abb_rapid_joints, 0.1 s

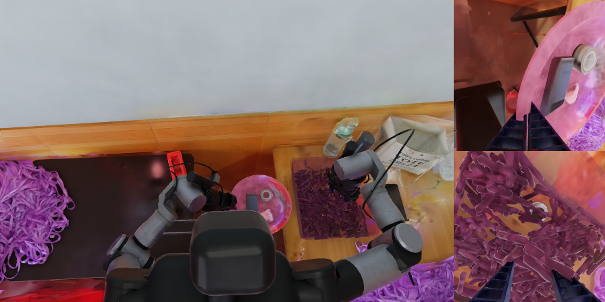R joints -31 -70 26 -85 -67 86 -28, 341 -457 99, 1 -13 -99, -74 -67 8, 45. L joints -32 20 -33 -101 51 80 37, 313 -56 81, 5 -56 -83, 7 -82 56, 4. Camera -15 -10 1331, 42 -2 -91, -5 -100 0
T_ROB_R: MoveAbsJ [-31.3,-69.6,25.8,-85.2,-67.2,85.9,-27.7], vmax, fine, tool0;
T_ROB_R: g_MoveTo 44.8;
T_ROB_L: MoveAbsJ [-31.8,19.7,-33.1,-100.9,50.6,79.8,37.0], vmax, fine, tool0;
T_ROB_L: g_MoveTo 4.1;

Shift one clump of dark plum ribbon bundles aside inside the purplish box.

T_ROB_R: MoveAbsJ [-21.7,-74.2,21.8,-95.9,-70.4,81.4,-26.0], vmax, fine, tool0;
T_ROB_R: g_MoveTo 0.0;
T_ROB_L: g_MoveTo 0.0;
